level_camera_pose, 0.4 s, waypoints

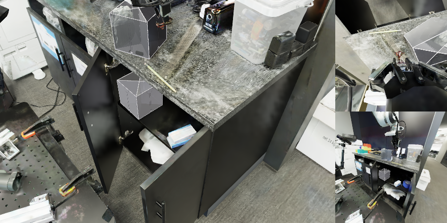R -17 460 850, 28 94 18, -52 -1 85, 38. Camera 1028, 0 73 68, 100 0 0
R496615463528594518448499585038

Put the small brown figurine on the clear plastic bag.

R490608474529595515454500589000
